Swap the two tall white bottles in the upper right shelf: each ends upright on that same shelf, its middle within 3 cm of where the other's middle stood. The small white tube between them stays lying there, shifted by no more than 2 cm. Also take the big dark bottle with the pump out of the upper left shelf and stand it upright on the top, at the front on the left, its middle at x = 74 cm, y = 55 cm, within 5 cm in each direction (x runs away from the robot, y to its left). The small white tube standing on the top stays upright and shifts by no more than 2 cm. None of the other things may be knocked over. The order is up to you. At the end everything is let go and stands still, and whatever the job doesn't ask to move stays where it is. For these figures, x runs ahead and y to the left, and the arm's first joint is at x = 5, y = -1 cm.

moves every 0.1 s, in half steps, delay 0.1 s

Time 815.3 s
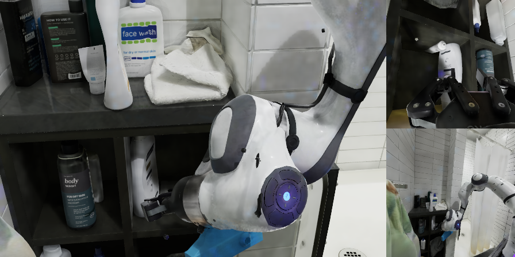C528 R485620405451554568418500442048e576485362

R488538511
R486540509
R486536509504496501500
R485532507
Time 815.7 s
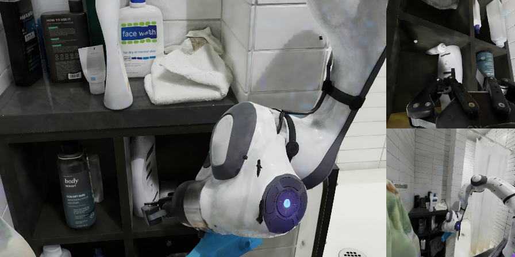C528 R485622406451554568419499442048e576487363

R488526509
R489522508
R491520508
R491520508
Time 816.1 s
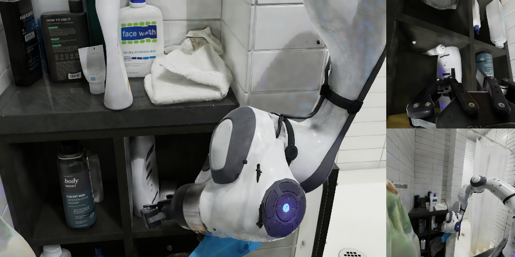C528 R484623406450554568419499441048e576489364

R493520506
R496516503
R498510502
R500504502
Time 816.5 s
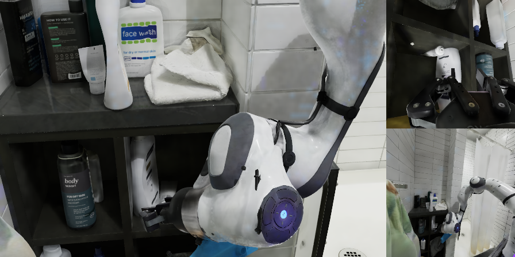C528 R483626406449553568419499441048e576491365

hold
R500496500
R500496498
R500496498
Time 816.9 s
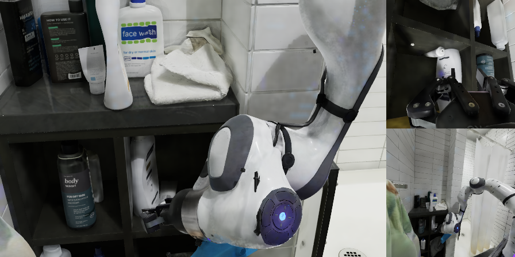C528 R483626407449553568420500441048e576492365

R500496498
R494496509
R490496520
R477496546
R464498565
R461504567
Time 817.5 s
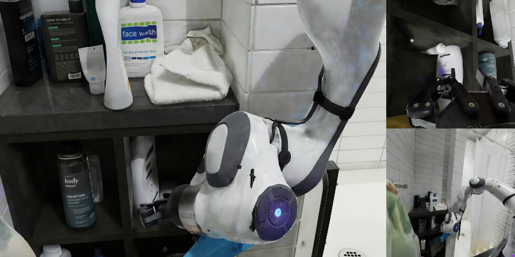C528 R481625411449551569420501441048e575492365

R462510563
R470516551493500497500
R476520542493500497500
R485520536493500497500
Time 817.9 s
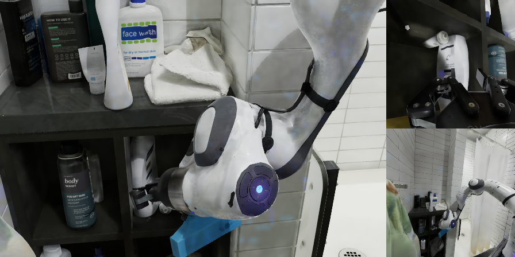C528 R476623421449551569420501440048e575495366

R490520533493502497500
R494518530493502497500
R496516529
R496514521
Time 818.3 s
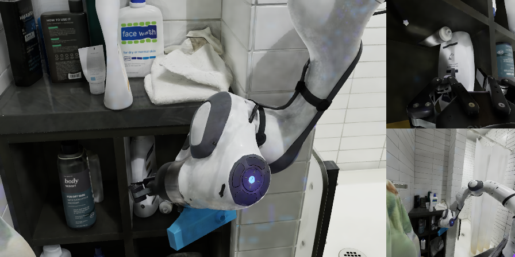C528 R475624425449551569420502440048e574498367

R496514519
R498514519
R500514518
R503514514
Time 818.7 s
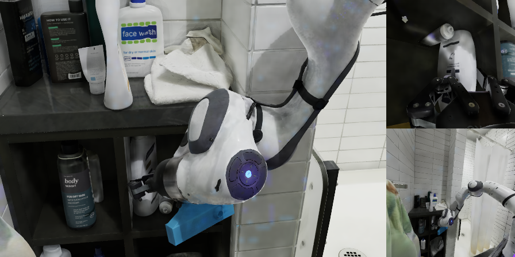C528 R474624428449552569420501440048e574499367

R504514511
R504512507
R503512505e493506497
R508512507498504500486
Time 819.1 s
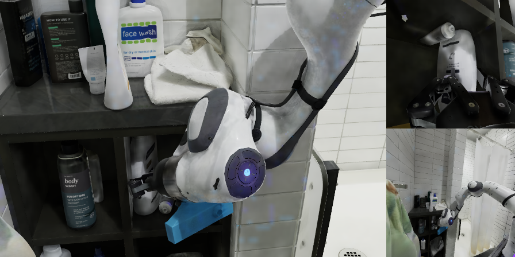C528 R474624428449552569420501440048e574500367

R510512508498506502486
R513508512501510506489
R517506513504514507500
R517506513506514509500
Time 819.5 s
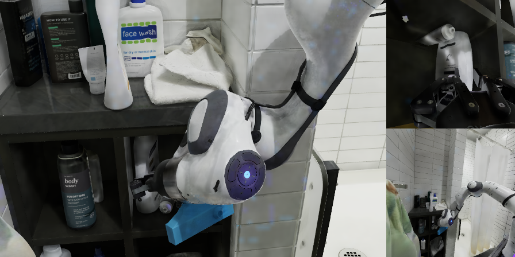C528 R475625429450551570419502441034e573500367

R518504508506514509500
R515504503504510507500
R514502499501508506500
R512500499499506504500
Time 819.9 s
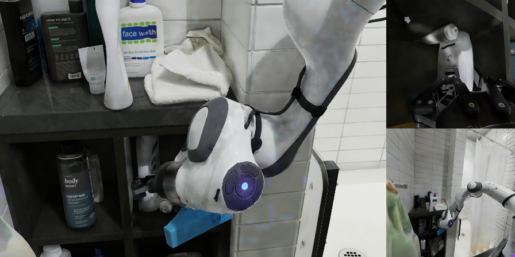C528 R475625430451548573418502443034e573501367

R512500499499506504500
R512500499499506504500
R512500498
R508498498
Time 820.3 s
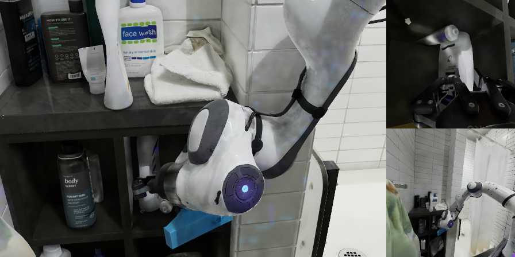C528 R476626431452547574416501445034e573501367

R506498499
R504496499
R504496499
R502496500
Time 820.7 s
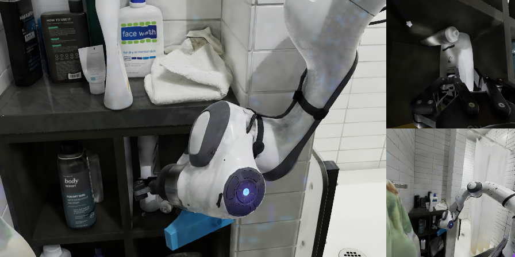C528 R477626430452547574416500446034e573501367

R504496501500504498516
R507494503500506498516
R509494502502510500513
R511494502502510498500
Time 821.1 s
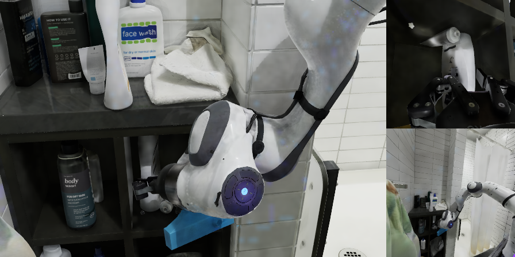C528 R478626431454547575414499448049e573501367

R511496502502512498500
R508496500502512498500
R505496503504512497500
R503496505504510497500e483498489
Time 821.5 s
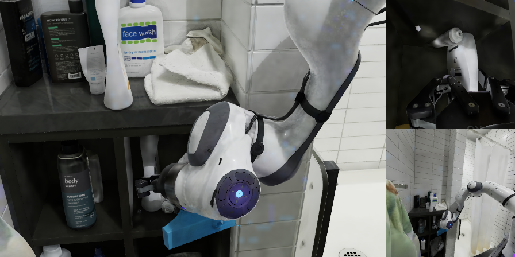C528 R480626432460548578411499455050e573500367

R495496513504506497500e482502492
R488496519
R483496524
R479498527
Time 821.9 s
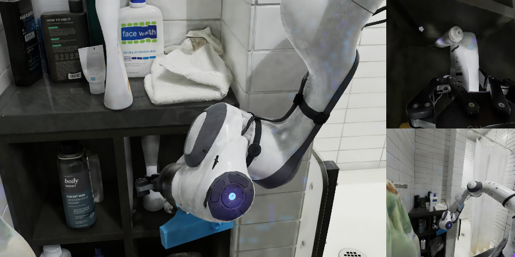C528 R481625433463547580409499459050e572500366

R477502525
R476506523
R474510522
R475514517
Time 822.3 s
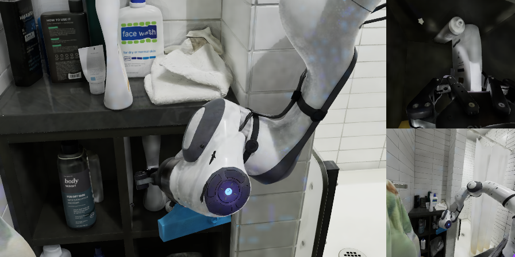C528 R481623436464545582408499460050e571500366

R476518511
R477520507497496496500e483524495
R478522505497496496500e483524495
R478522505
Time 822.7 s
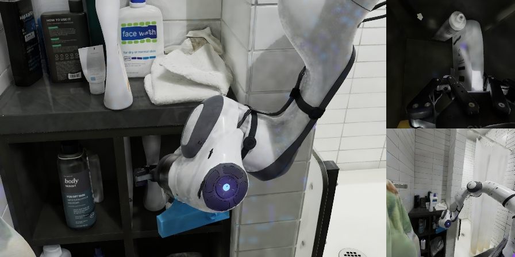C528 R480623437464545581409500460050e571500365

R480516504497498496460
R485512505500498498460
R491506506500500498460
R497502505500500500465
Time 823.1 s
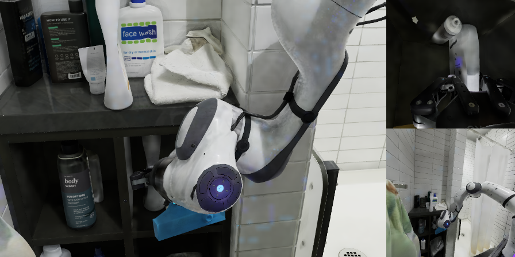C528 R478625438464547581409501459025e569502365

R500498502500500500475
R502498498500500500482
R502498498500500500485
R502498498500500500486
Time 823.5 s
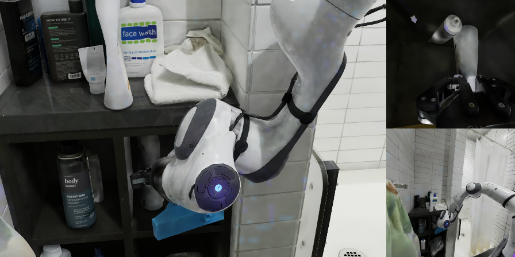C528 R478626438464547580409501458015e569503365

R502498498500500500486
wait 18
R500492500
R498484502
R497478505
R495472507
R496476509
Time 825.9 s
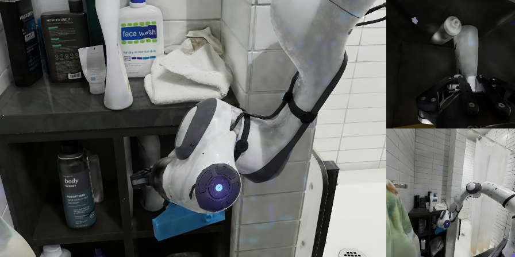C528 R478625437464548580409501459015e569502365

R496480509
R496484511
R496488511
R496488511
R496488511
R496488511
R496488511
R496488511
R496488511
R496488511
R496490509
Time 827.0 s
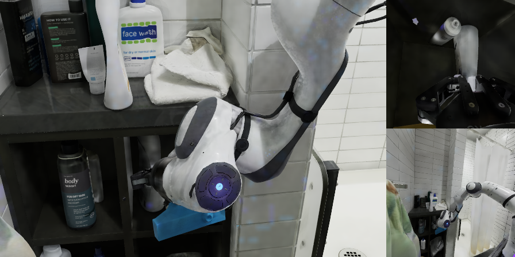C528 R478625437464548580409501459015e569502365

R498492509
R497496505
R496498503
hold
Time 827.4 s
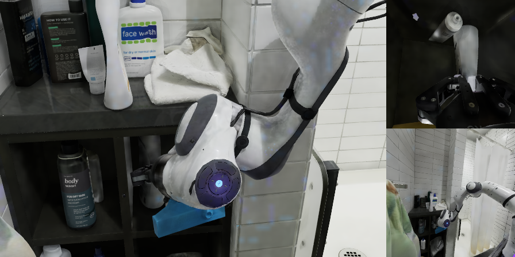C528 R478624438464547580409501459015e569501365

hold
hold
R498502488
R499502476
R500504449
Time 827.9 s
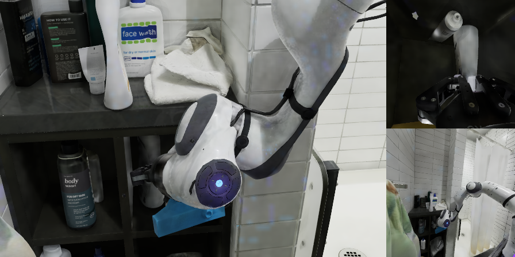C528 R478624438464547580409501458015e569501365

R500504424
R503502407
R508496400
R512492399
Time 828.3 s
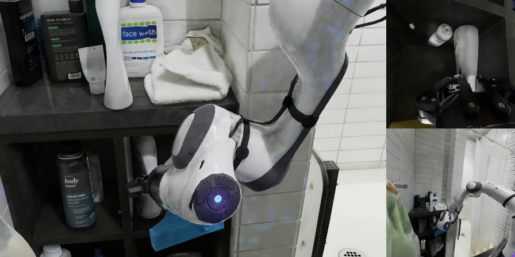C528 R476625429463547580410502457015e568500364

R516490399
R525490405498508502490
R532490408498510502490
R550490428498516502490
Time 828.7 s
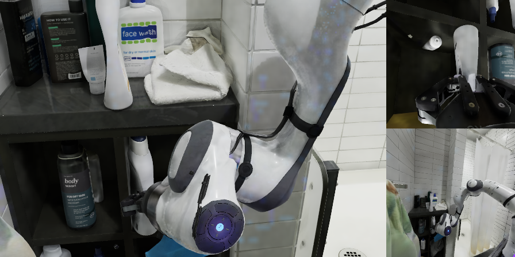C528 R476626415463547580410501457015e566497361

R571490450498522500490e511466494
R593488474498530500490e523468503
R609488492498534500490
R617488502498536502490
